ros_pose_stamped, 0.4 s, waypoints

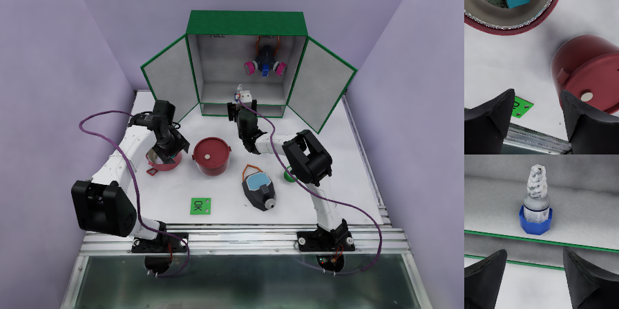R 552 -3 123, 100 8 -5, 8 -99 6, 66. L 294 241 143, 29 4 -96, 65 -74 16, 56. Camera -107 37 850, 49 0 -87, -1 -100 0
right_pose: {position: {x: 0.5517, y: -0.0031, z: 0.1231}, orientation: {x: -0.724, y: -0.050, z: -0.688, w: 0.007}}
right_gripper: {position: 0.0657}
left_pose: {position: {x: 0.2938, y: 0.2408, z: 0.1434}, orientation: {x: 0.923, y: 0.356, z: 0.142, w: 0.034}}
left_gripper: {position: 0.0560}

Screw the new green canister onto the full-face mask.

right_pose: {position: {x: 0.4910, y: -0.0860, z: 0.0986}, orientation: {x: -0.840, y: -0.097, z: -0.531, w: 0.057}}
right_gripper: {position: 0.0738}
left_pose: {position: {x: 0.2226, y: 0.1263, z: 0.1491}, orientation: {x: 0.956, y: 0.285, z: 0.072, w: 0.016}}
left_gripper: {position: 0.0579}
